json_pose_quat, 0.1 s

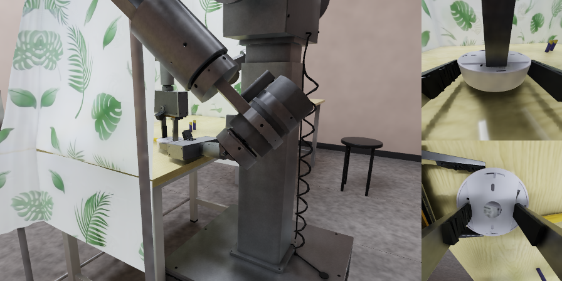R 291 74 49, -1 -1 -100, 98 -21 0, 58. L 267 81 27, 96 -27 -9, -27 -96 0, 94. Camera -369 835 278, 52 -82 -24, -84 -54 0
{"right": {"position": [0.291, 0.074, 0.049], "rotation": [0.003, 0.777, 0.630, -0.006], "gripper": 0.058}, "left": {"position": [0.267, 0.081, 0.027], "rotation": [0.092, 0.732, -0.100, 0.667], "gripper": 0.094}}

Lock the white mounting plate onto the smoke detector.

{"right": {"position": [0.291, 0.073, 0.049], "rotation": [0.003, 0.795, 0.606, -0.006], "gripper": 0.052}, "left": {"gripper": 0.079}}
